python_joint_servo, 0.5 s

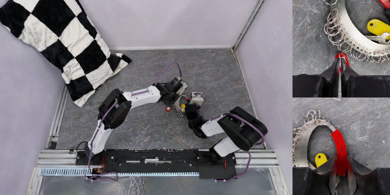R joints 36 87 11 46 38 21, 293 -207 19, 91 -9 -40, -12 -99 -3, 18. L joints -53 125 93 -29 -3 -6, 302 -94 30, 34 -37 -87, -73 -68 0, 1. Camera -167 14 956, 48 3 -88, 1 -100 -3
right.servo_j([0.624, 1.527, 0.195, 0.807, 0.669, 0.365])
right.gripper.move(0.018)
left.servo_j([-0.933, 2.175, 1.632, -0.510, -0.061, -0.099])
left.gripper.move(0.001)

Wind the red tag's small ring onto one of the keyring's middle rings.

right.servo_j([0.624, 1.531, 0.195, 0.768, 0.674, 0.364])
right.gripper.move(0.000)
left.servo_j([-0.935, 2.172, 1.625, -0.499, -0.065, -0.104])
left.gripper.move(0.000)
